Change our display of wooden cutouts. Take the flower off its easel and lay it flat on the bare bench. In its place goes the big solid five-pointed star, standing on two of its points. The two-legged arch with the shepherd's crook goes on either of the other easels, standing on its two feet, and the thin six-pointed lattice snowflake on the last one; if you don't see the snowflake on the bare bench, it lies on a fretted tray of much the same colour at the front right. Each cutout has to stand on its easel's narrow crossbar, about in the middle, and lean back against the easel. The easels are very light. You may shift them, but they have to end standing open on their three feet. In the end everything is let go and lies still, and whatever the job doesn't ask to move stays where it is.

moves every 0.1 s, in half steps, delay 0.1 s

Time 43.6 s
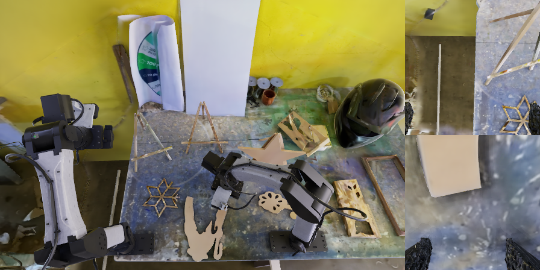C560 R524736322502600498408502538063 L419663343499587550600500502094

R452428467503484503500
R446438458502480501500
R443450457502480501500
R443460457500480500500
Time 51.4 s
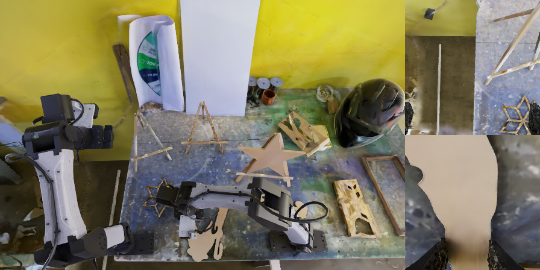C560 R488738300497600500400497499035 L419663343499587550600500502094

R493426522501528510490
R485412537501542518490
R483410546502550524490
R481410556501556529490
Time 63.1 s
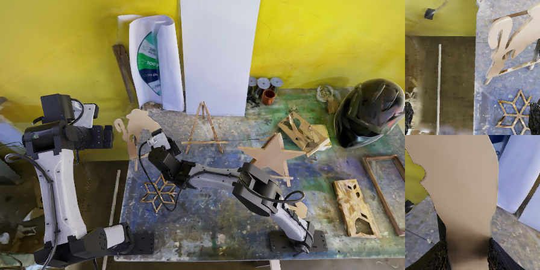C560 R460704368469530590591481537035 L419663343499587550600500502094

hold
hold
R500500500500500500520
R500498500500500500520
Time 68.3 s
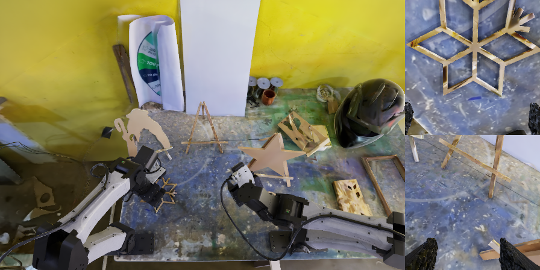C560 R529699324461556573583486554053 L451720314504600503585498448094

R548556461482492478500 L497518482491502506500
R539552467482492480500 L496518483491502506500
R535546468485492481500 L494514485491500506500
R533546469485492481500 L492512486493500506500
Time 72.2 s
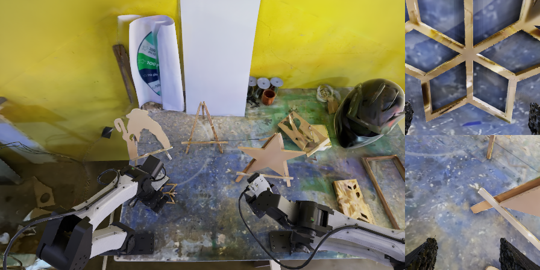C560 R542705315462567564578486561053 L451734312501600500584500446094

L506516517505500497500
L503514512504500499500
L501512506502500500500
L498508500500500500500
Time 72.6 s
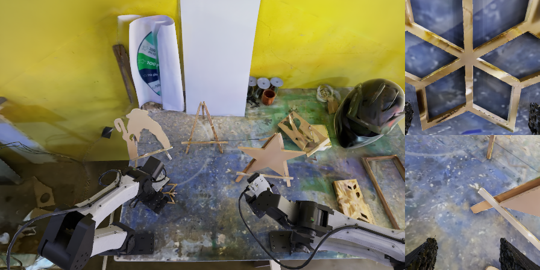C560 R542705315462567564578486561053 L451737312500600500584500446094

L499506502
L501504504
L502502508
L502502508
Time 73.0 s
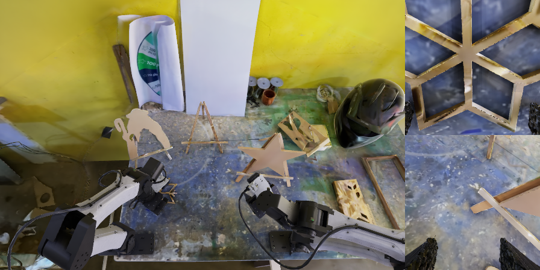C560 R542705315462567564578486561053 L450738311500600499584499446094

L502502510
L502502510
L502502510
L502502508
L501500504
hold
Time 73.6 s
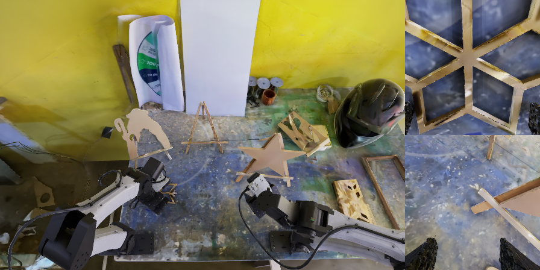C560 R542705315462567564578486561053 L451738312500600500584500446094

hold
hold
L500500500500500500473
L500500500498500500473
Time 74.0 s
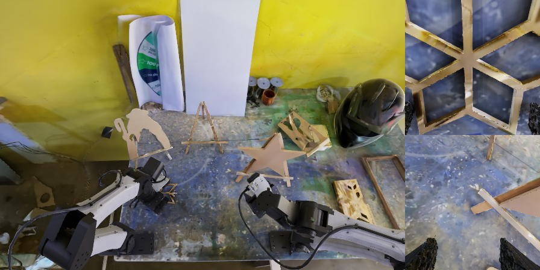C560 R542705315462566564578486561053 L451738312501600500584500446088

L500500500498500500486
L500500500498500500488
L500500500500500500488
L500500500500500500488
L499490494496500501490
L495482489495498503490
L500462498499496502490
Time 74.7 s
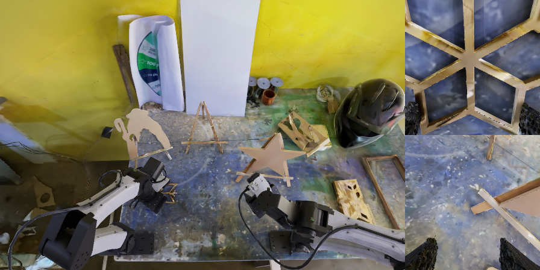C560 R542705315462566564578486561053 L451738312500600500584500446080

L505444505504492501490
L523432531521486495490
L537428548533482492490
L548434560542480487490
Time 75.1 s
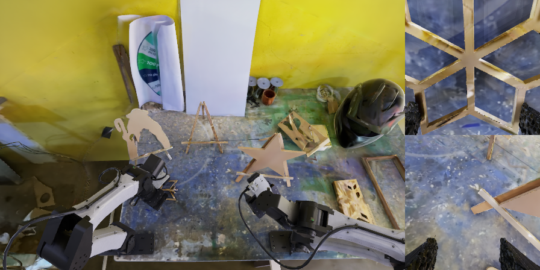C560 R542705315462566564578486561053 L453732314501600504586501448080

L552440567546478486490
L539454556536480489490
L546450567544480485490
L553442577549480481490
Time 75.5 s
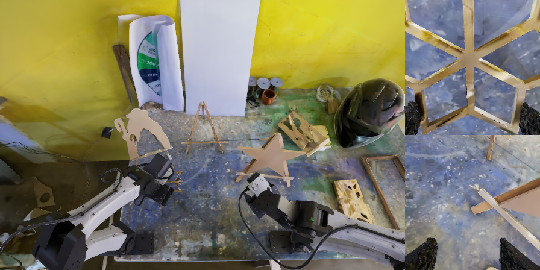C560 R542705315462566564578486561053 L458727319503598518589506454080

L565438584557480479490
L571430591560478476490
L574426595563476473490
L574424597563476473490
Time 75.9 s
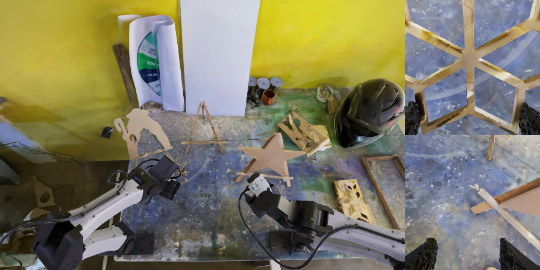C560 R542705315462566564578486561053 L465724327505593536591510460080

L574426597563476473490
L574428595561476474490
L574424595563476471490
L573420593562476469490
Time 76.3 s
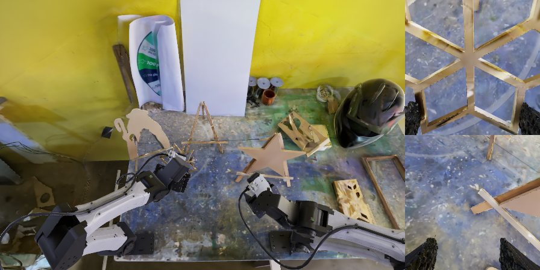C560 R542705315462566564578486561053 L474720336507582557594513469080

L573416593562476468490
L573416591562476468490
L574414588560476468490
L574410586560476468490
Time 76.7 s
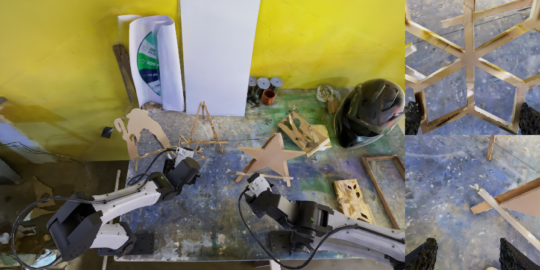C560 R542705315462566564578486561053 L483718346507568573597513478080

L571412583558478469490
L568414580556478467490
L560424571548480471490
L554428565541482475490
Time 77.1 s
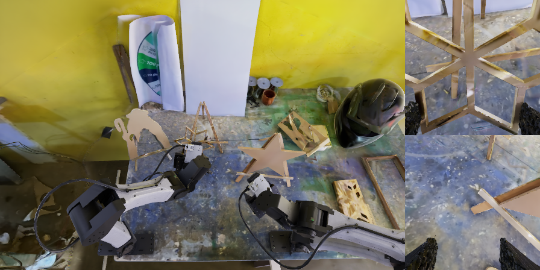C560 R542705315462566564578486561053 L492715356505552585599511488080

L545434556536486478490
L539438548530488480490
L533444541527490483490
L530448536523492484490
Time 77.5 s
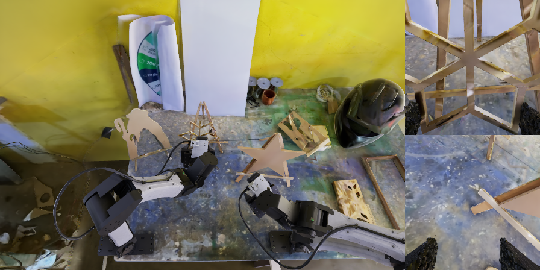C560 R542705315462566564578486561053 L497713362502543590600507494080

L527450532521492486490
L522454529519492487490
L520454528519492487490
L519454526517494487490
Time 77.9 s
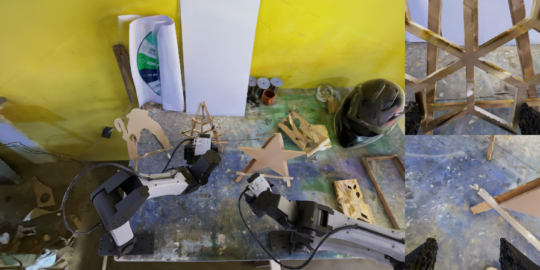C560 R542705315462566564578486561053 L499712365501539592600506496080

L519456526517494487490
L520456528517494487490
L517458525515494488490
L513460519514494488490
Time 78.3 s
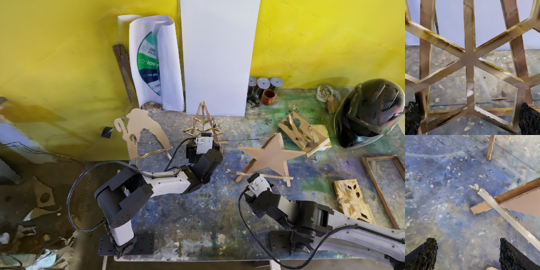C560 R542705315462566564578486561053 L501712367501538593600505497080

L510458516514494488490
L510458516514494488490
L508460514514494488490
L508460514512496489490
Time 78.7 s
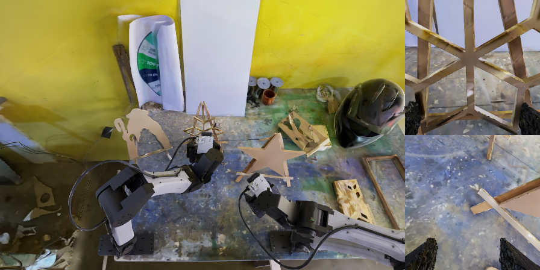C560 R542705315462566564578486561053 L501711368500537593600505498080

L507468513510496491490
L506478509507498494490
L503486503505498497490
L500496500
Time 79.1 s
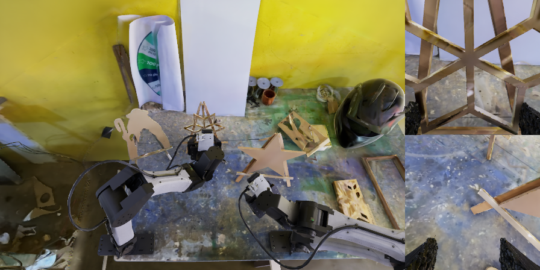C560 R542705315462566564578486561053 L503707369500532595600501500080

hold
hold
L500504498
L500504498
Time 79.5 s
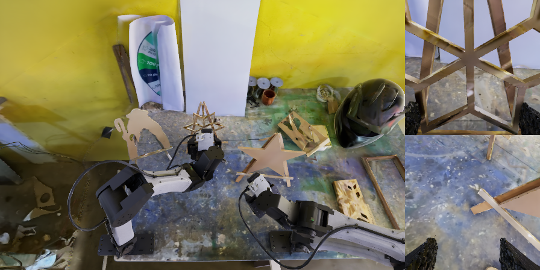C560 R542705315462566564578486561053 L503706370499531595600500501080

L500504498
L500504498
L500504500
L500504500
L500504498
L501506506500502500490
L503510512
L502516514
L503518514
L502514514
L499514513
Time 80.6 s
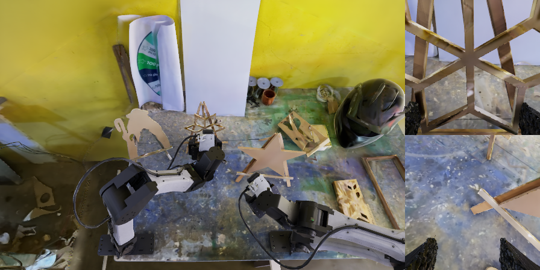C560 R542705315462566564578486561053 L503709370499531595600502500080

L501514510
L500518506
L499520504
L499522504
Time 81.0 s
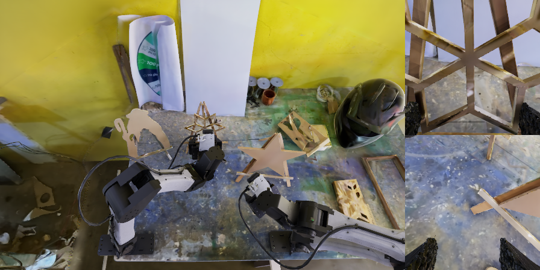C560 R542705315462566564578486561053 L503710372499530595600501501080

L497524503
L495526503496504501490
L495522503496504501490
L494518501
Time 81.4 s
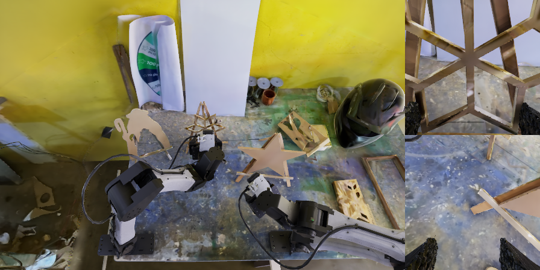C560 R542705315462566564578486561053 L503711372499530596600501501080

L496516501496504501490
L496516501496504501490
L496516499496504501490
L496516499496504499490
L498514500
L500508500
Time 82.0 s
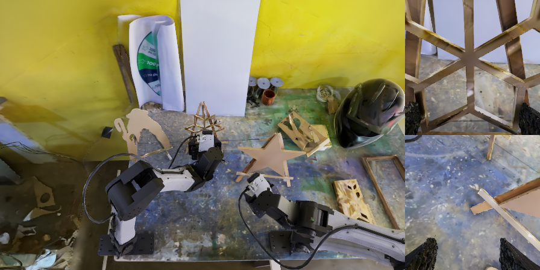C560 R542705315462566564578486561053 L503713372499530595600502500080

L502504500
hold
hold
hold
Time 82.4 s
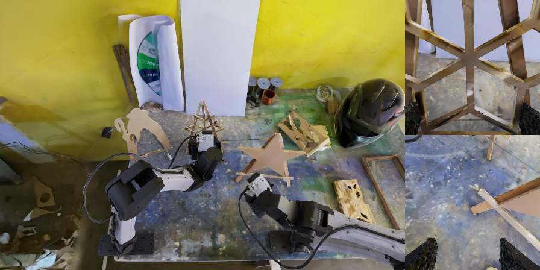C560 R542705315462566564578486561053 L503713372500531595600501499080

L500502500500500500515
L500502500500500500515
L500502500500500500511
hold
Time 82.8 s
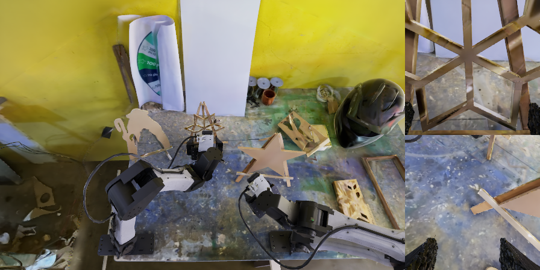C560 R542705315462566564578486561053 L503713372501531595600501499093

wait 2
L499498496
L499496490
L499492480
L501486471
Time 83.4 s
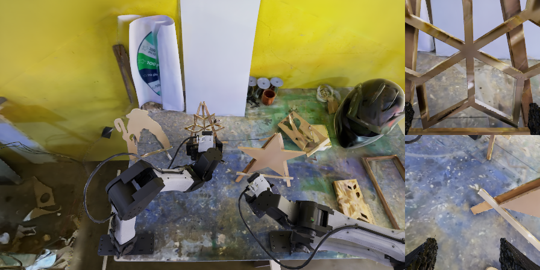C560 R542705315462566564578486561053 L502714372501532595600502499093

L498476461
L499464449
L494454444504494499500
L490450447506492499500
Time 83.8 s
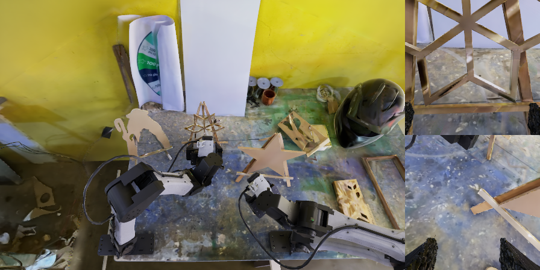C560 R542705315462566564578486561053 L503716367502534594600503497093

L488454454504490499500
L485464456502492501500
L484468463502492501500
L485468467504494501500
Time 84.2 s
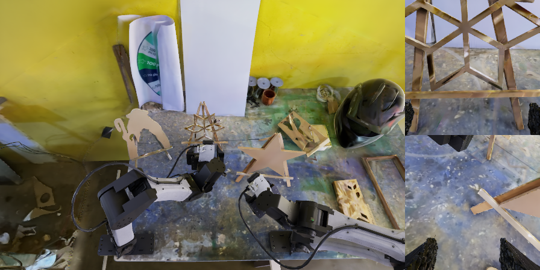C560 R542705315462566564578486561053 L504713361502533594600501497093

L487468472504494501500
L487468474504494501500
L487468474504494501500
L487468474504494501500
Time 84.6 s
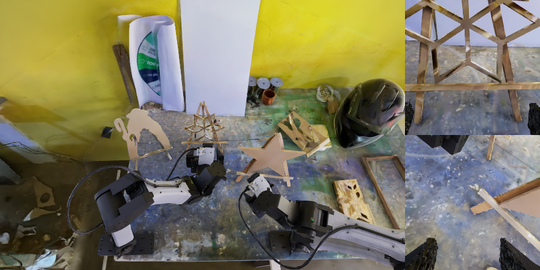C560 R542705315462566564578486561053 L503712358502533594600501497093

L489468474504494501500
L490468476504494501500
L489468480504494501500
L488470485504494501500
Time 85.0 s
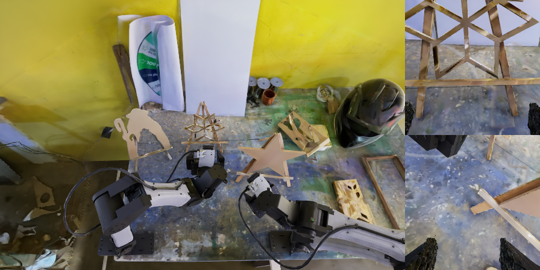C560 R542705315462566564578486561053 L504711355503533594600501497093

L487470489504494501500
L489472488504494501500
L489470488504494501500
L489470490504496501500
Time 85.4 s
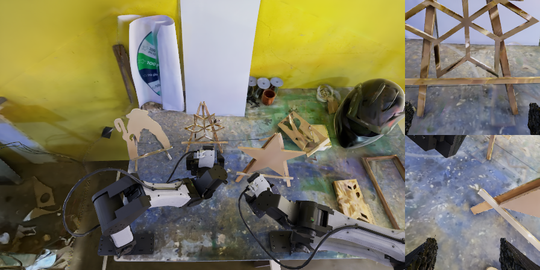C560 R542705315462566564578486561053 L503711355502533594600501497093

L492474492504496499500
L493484496
L496496499
L500502500
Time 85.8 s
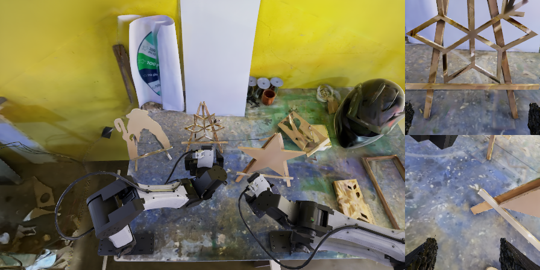C560 R542705315462566564578486561053 L502707354500531595600501499093

hold
hold
hold
hold
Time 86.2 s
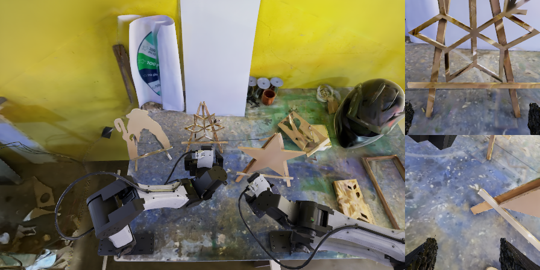C560 R542705315462566564578486561053 L502707354500532595600502500093

hold
hold
hold
hold
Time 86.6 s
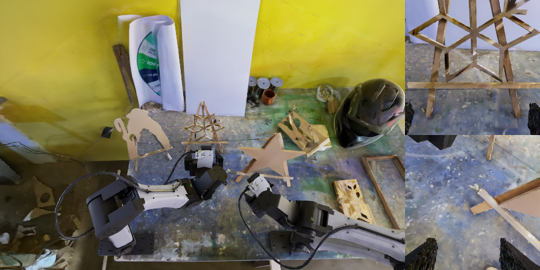C560 R542705315462566564578486561053 L502707354500532595600502500093

hold
hold
hold
hold
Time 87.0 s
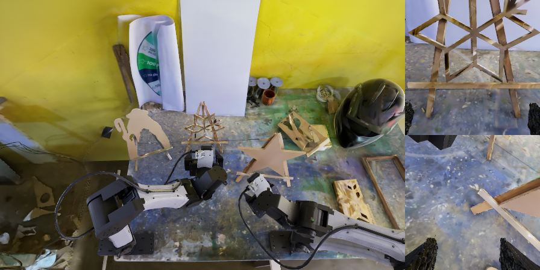C560 R542705315462566564578486561053 L502707354500532595600502500093

hold
hold
hold
hold
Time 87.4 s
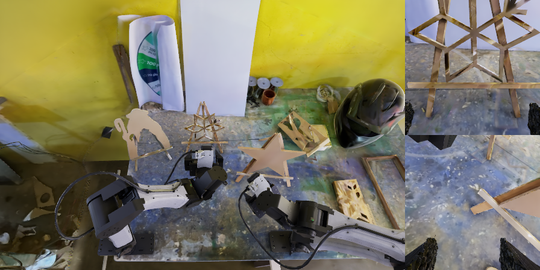C560 R542705315462566564578486561053 L502707354500532595600502500093

done
